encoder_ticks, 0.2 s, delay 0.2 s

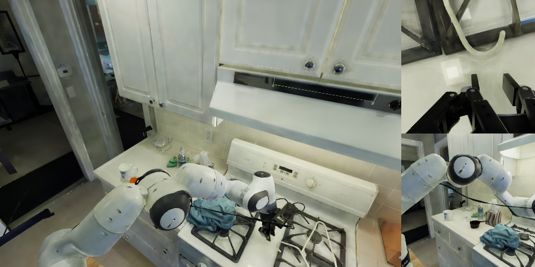R joints -28 52 -12 -77 -12 133 -97, 571 -503 45, -12 -30 -95, -94 33 1, 32. Camera -42 -447 956, 75 39 -54, 46 -89 0
1730,2644,1909,1174,1914,3560,943,32

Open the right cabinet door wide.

1740,2506,1941,1011,1989,3537,1016,31
